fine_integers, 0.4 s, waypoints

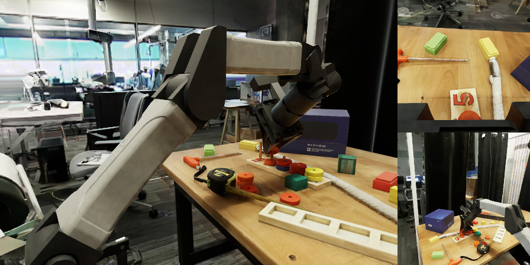R 518 104 56, 20 77 -60, 98 -16 12, 32. Camera 14 -326 234, 54 82 -20, 83 -55 -2
51826,10379,5594,-18095,-16424,-10187,3244

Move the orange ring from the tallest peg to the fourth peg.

51711,10185,4097,-19088,-15148,-9414,1834
